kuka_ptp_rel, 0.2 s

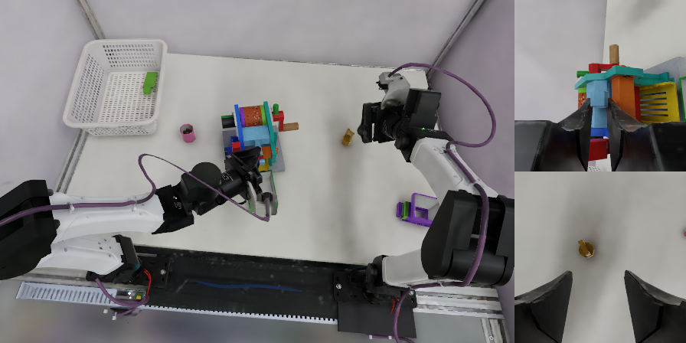R joints -4 85 55 -10 -16 -14, 403 -296 130, 76 22 -62, 29 -96 0, 57. L joints -59 74 29 34 -10 71, 255 3 187, 65 -74 -18, -34 -7 -94, 14. Camera -122 -14 829, 46 2 -89, 7 -100 1

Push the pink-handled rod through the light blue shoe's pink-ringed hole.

R: PTP_REL {A1 -1.47, A2 4.04, A3 2.76, A4 0.05, A5 3.08, A6 2.44}
R: GRIP(56.6)
L: GRIP(0.0)
